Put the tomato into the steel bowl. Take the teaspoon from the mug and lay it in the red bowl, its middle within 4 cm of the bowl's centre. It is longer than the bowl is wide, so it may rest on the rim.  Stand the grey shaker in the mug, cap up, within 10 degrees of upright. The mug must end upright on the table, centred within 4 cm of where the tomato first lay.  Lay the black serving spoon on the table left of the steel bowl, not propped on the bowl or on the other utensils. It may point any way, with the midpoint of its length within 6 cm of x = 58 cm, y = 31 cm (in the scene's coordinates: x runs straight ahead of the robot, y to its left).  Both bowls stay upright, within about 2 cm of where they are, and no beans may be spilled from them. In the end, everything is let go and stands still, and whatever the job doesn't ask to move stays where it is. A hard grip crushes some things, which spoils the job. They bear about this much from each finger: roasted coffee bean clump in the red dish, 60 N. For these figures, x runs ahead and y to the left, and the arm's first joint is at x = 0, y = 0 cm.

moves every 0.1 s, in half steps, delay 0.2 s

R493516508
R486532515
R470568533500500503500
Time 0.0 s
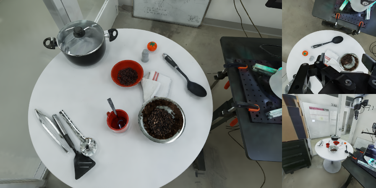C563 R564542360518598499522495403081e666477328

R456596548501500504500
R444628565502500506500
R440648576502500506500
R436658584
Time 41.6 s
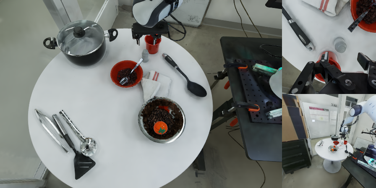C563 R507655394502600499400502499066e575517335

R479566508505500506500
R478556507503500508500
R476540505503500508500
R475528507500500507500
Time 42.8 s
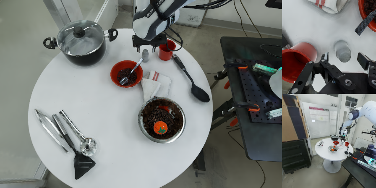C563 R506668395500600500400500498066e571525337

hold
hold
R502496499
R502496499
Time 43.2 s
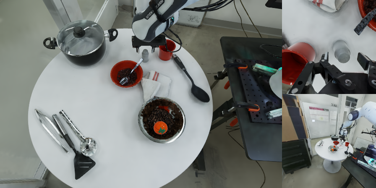C563 R505668396500600500400500498066e571526338

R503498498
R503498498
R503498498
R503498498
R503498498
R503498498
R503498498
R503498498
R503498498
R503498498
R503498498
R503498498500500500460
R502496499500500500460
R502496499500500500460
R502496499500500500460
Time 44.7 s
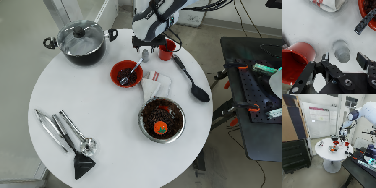C563 R505668396500600500400500498054e571526338

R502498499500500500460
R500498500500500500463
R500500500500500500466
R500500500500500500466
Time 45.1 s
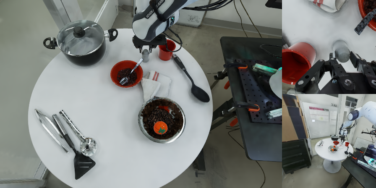C563 R505668395500600500400500498034e571525338

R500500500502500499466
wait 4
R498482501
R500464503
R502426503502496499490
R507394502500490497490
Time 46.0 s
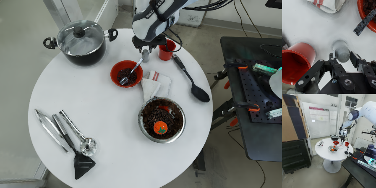C563 R505667395499600500400499498034e572524337

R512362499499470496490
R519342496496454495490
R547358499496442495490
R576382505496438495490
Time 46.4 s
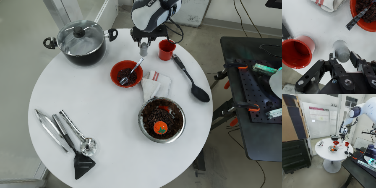C563 R503650396498600502401499487034e577515336

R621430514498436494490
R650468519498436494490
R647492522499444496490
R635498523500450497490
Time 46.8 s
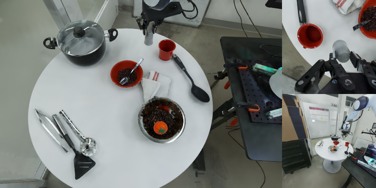C563 R514636398499600500410499456034e586502336

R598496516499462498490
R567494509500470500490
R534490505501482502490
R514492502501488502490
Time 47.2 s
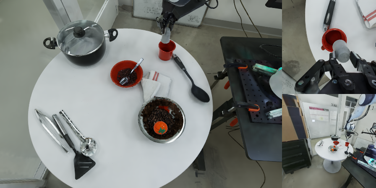C563 R532637401501600500421500439034e593495339

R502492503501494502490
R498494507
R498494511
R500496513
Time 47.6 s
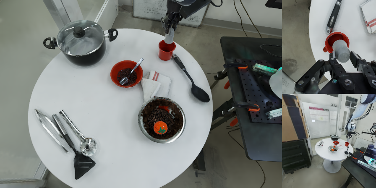C563 R534637400500600499423500436034e595494340

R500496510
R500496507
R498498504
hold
